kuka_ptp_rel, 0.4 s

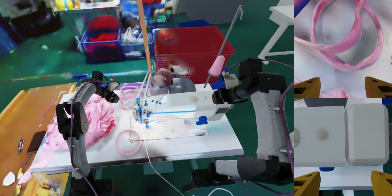R joints -13 77 98 -84 -6 -12, 272 -357 399, 46 0 -89, 0 -100 0, 55. L joints -4 129 112 -54 29 44, 503 193 197, 25 -50 -83, -81 -58 10, 47. Camera -91 11 907, 62 -3 -78, -8 -100 -3

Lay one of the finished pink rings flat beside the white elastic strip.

R: GRIP(55.5)
L: PTP_REL {A1 -3.16, A2 5.82, A3 8.39, A4 -2.78, A5 -0.05, A6 0.20}
